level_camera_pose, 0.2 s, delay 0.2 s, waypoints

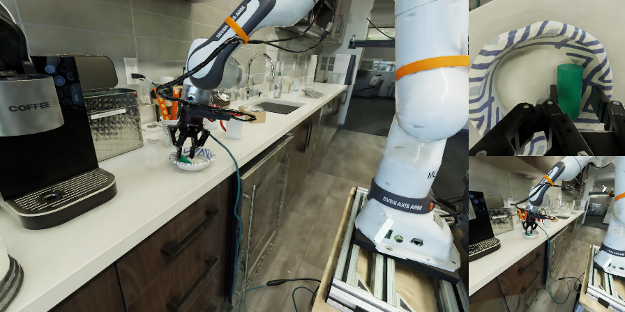R -145 306 678, -18 98 -13, -82 -22 -53, 40. Camera 351, 2 41 91, 100 -5 0
R464577420482598487418478447040

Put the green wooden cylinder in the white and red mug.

R463583420483598489417480448040
